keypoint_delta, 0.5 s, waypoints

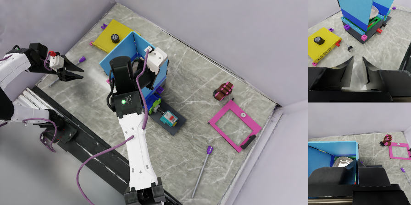R 10 590 277, 60 41 69, 75 0 -66, 5. L -353 747 337, 95 31 3, 3 0 -100, 30. Camera 883, 0 97 25, 100 0 0

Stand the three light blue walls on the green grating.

R496502500502497499495497506 L500500500500500496500500505
